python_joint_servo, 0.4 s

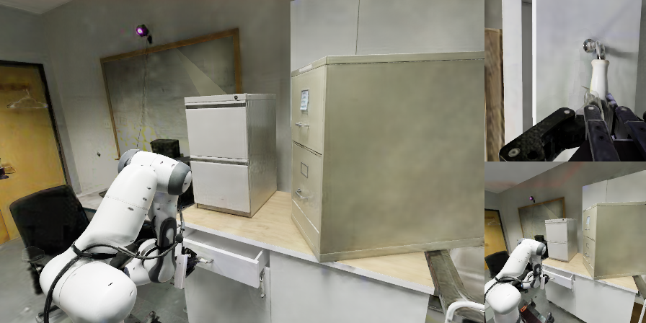R joints 4 41 27 -140 -140 100 69, 523 188 -86, 93 -17 -34, -35 -3 -94, 12. Camera -173 -551 640, 81 54 -24, 54 -84 -5
arm.servo_j([0.075, 0.714, 0.478, -2.442, -2.450, 1.745, 1.197])
arm.gripper.move(0.012)

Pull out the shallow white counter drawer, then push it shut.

arm.servo_j([0.060, 0.785, 0.428, -2.213, -2.494, 1.883, 1.098])
arm.gripper.move(0.000)
